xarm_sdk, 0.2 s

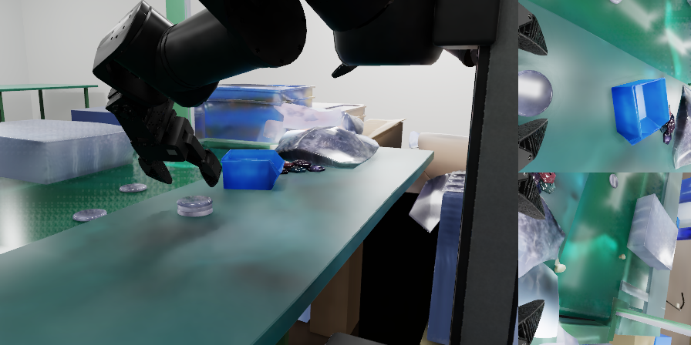R 268 -455 227, 76 29 -58, 36 -93 1, 92. L 298 192 51, 15 -70 -70, -98 -21 0, 76. Camera -196 867 257, 45 -86 -22, -88 -47 0
right.set_servo_cartesian([267.5, -454.7, 226.5, 178.9, -54.5, 21.9])
right.set_gripper_position(850)
left.set_servo_cartesian([297.7, 191.7, 51.3, 179.9, -45.9, -78.0])
left.set_gripper_position(701)

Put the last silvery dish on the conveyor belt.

left.set_servo_cartesian([287.4, 196.4, 53.4, 179.6, -44.9, -79.4])
left.set_gripper_position(703)
